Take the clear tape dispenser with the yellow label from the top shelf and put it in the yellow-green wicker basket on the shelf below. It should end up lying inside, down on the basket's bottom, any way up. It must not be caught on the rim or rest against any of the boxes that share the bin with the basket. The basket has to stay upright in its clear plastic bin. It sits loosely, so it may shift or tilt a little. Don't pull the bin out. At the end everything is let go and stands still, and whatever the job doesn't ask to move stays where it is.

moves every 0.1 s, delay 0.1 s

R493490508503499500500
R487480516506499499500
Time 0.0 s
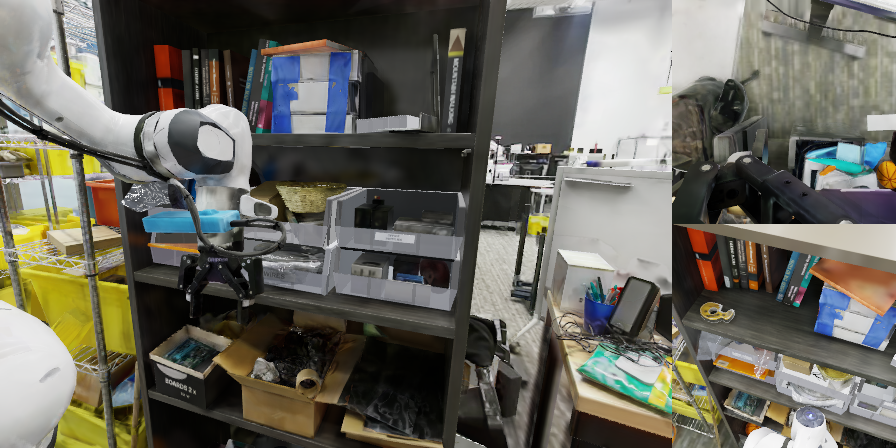C513 R452571371499597474405508531088e404467286

R477464529511498498500
R468450539514497498500
R463441544516497497500
R460438543517497498500
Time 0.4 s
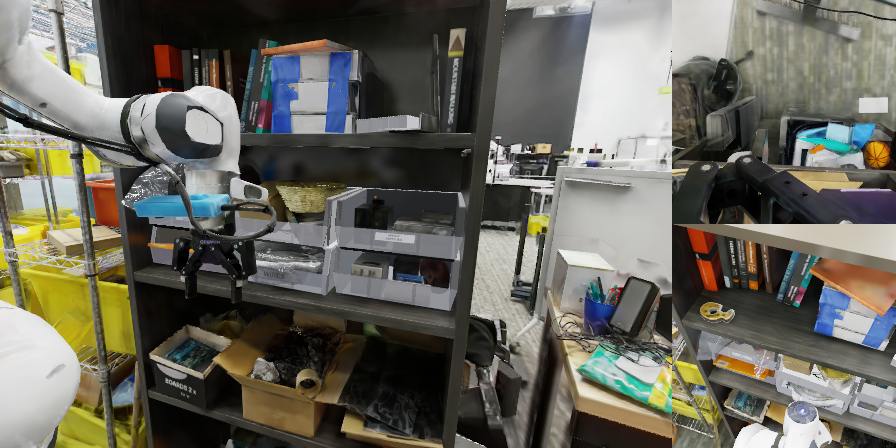C513 R446562382502599486404506529088e403469282

R460437541516497498500
R460438540515498498500
R461439540515498499500
R460440541515498499500
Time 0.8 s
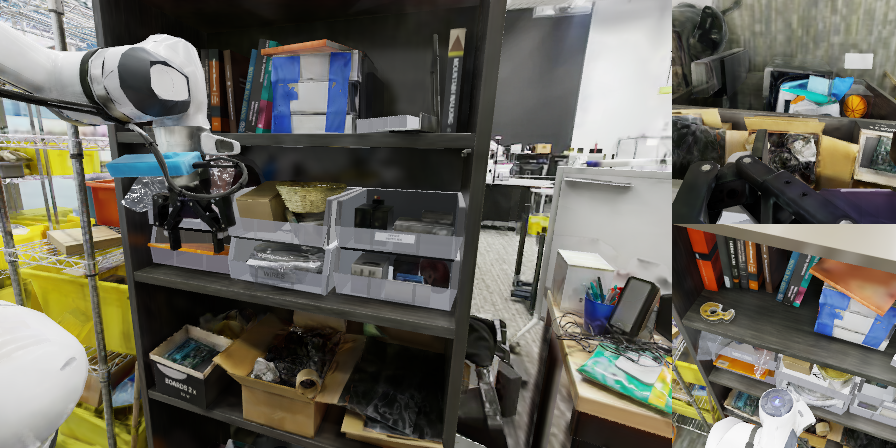C513 R435544395505600503404504526088e402471276

R461441543515497499500
R461441545516497499500
R461441546516497499500
R461442546516497499500
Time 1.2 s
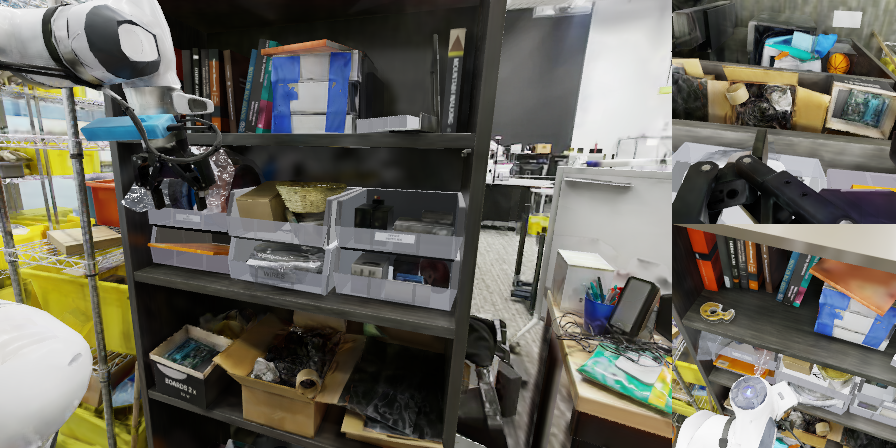C513 R424527407507598520403502523088e402472275

R461442547516497499495
R461443549515497499495
R461444551515497500500
R461445554515497500500
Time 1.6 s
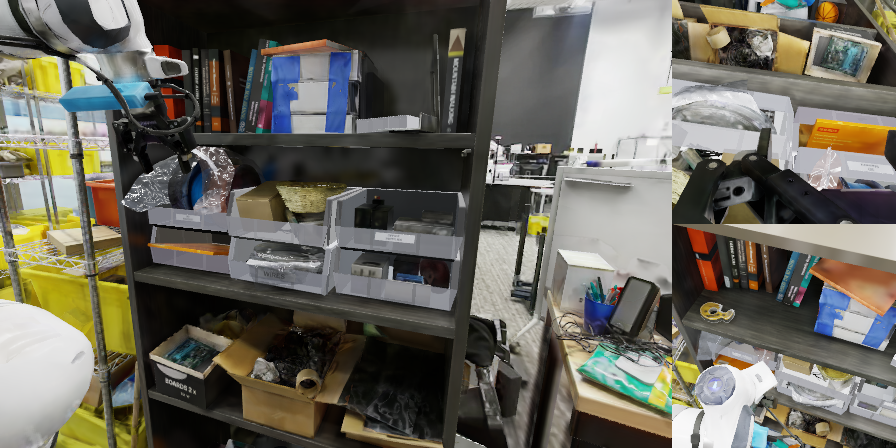C513 R414511419509593537402502519083e402471277

R462448557515497500500
R462450560515497500500
R468458557513497500500
R474464553512498499500
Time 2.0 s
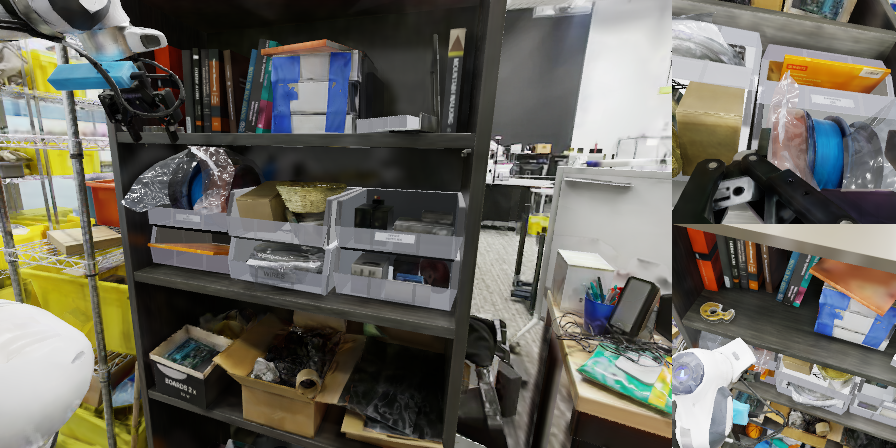C513 R402496434507585552401499515083e402468283

R480469550511498499500
R488477538508499498500
R489478537507500498500
R488477540508500498500
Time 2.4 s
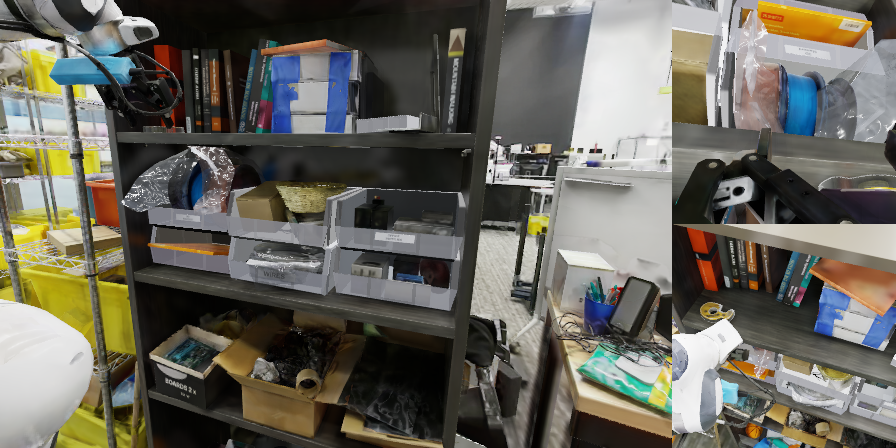C513 R396490445506580560401499512083e403466290

R485475545510499498500
R488480537508500499500
R489482539507500499500
R488481542508499498500
